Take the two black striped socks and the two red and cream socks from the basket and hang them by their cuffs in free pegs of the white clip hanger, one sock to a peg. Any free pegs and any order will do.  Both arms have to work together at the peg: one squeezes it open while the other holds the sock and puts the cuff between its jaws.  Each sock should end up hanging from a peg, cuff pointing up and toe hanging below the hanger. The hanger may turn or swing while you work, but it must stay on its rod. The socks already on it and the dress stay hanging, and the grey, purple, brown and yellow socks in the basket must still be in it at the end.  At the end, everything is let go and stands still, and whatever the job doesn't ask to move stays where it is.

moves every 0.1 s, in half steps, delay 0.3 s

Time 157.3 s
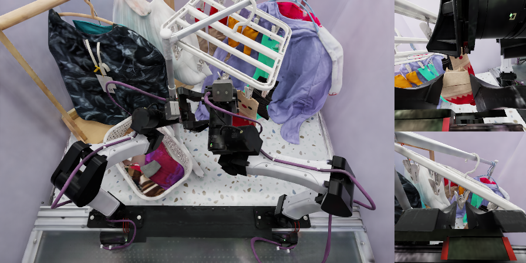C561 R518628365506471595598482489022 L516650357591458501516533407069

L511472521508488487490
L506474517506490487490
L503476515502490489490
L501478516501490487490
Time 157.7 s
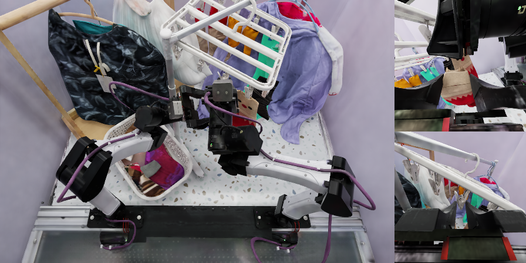C561 R518628365506471595598482489022 L518649358590457499517537409069

L501480516500490488490
L503480515500490488490
L501482513499490491490
L499484513500492493490
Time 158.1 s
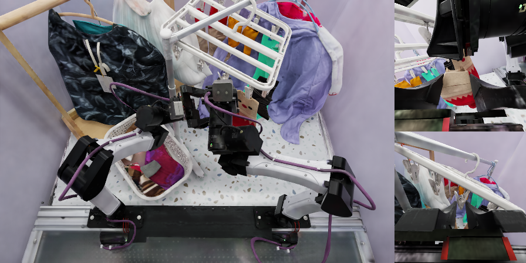C561 R518628365506471595598482489022 L519648358590456499518538410069

L497490509500494496490
L497494507
hold
hold
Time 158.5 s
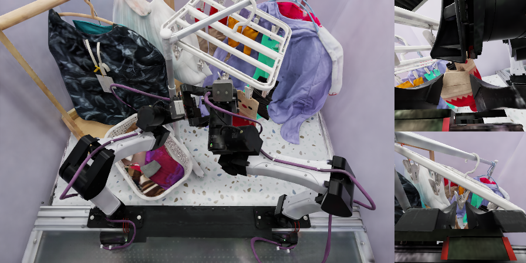C561 R519628365506471595598482489022 L519646360588453502522538410069

hold
hold
R500500500500500500517
R500500500500500500517
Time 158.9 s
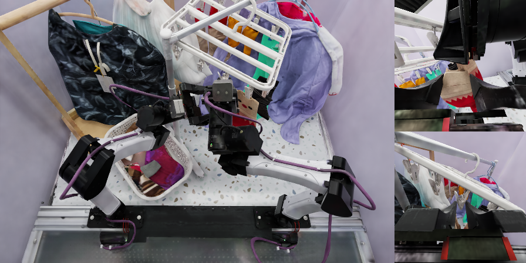C561 R519628365506471595598482489022 L519646360588452503523538410069

R500500500500500500515
hold
hold
hold
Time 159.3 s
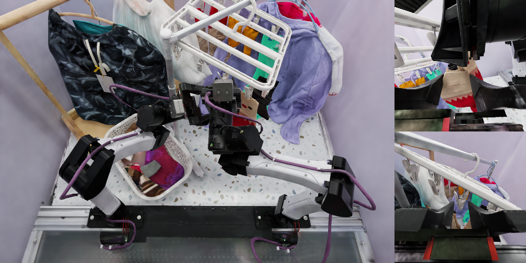C561 R519628365506471595598482488038 L519646360588452503523538410069

hold
R496496498502492511500
R496488498504484521500
R493482497507476529500
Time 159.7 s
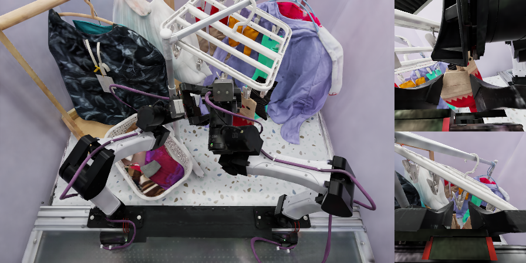C561 R519628365506471595598482488038 L519646360588452503523538410069

R489480498509470532500
R483480499509466532500
R477484501509464532500
R472488501510464530500
